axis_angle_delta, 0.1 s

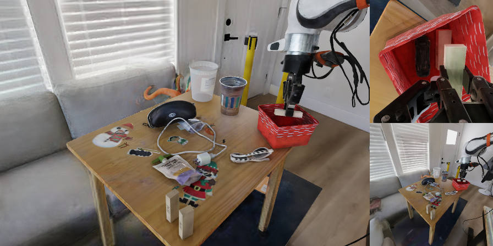R 433 -119 96, -12 26 -96, -40 87 29, 24. Camera 328 586 445, 48 -70 -52, -82 -57 1

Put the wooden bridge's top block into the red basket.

position: -0.2 0.3 -2.9; rotation: -0.86 -0.51 -0.03 1.7; gripper: 0.0
